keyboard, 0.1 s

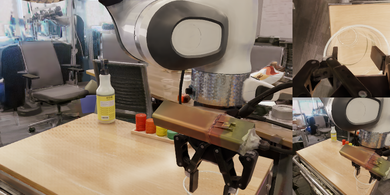R 109 291 423, 0 100 0, -81 0 58, 56. Camera 384, 0 27 96, 100 0 0

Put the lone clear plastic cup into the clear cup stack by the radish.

> r10
